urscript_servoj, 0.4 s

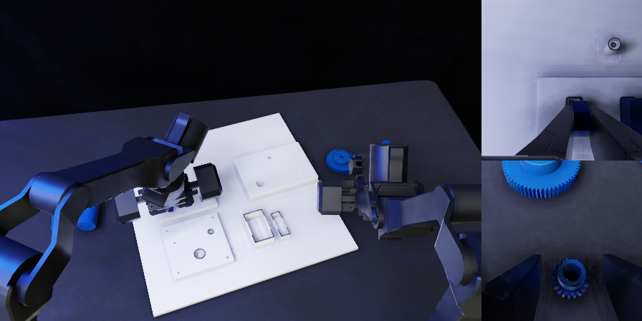R joints -9 95 34 16 0 0, 377 -310 24, 70 -11 -70, -15 -99 0, 35. L joints -32 114 78 -35 -17 -40, 399 63 41, 42 8 -90, 19 -98 0, 7. Camera -109 -10 734, 65 -8 -76, -14 -99 -1
servoj([-0.1604, 1.6515, 0.5848, 0.2847, -0.0032, -0.0037]) # right
rq_move(151) # right
servoj([-0.5548, 1.9921, 1.3633, -0.6062, -0.2912, -0.6913]) # left
rq_move(236) # left

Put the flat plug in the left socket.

rq_move(146) # right
servoj([-0.5484, 1.9889, 1.3506, -0.5862, -0.2944, -0.6832]) # left
rq_move(255) # left
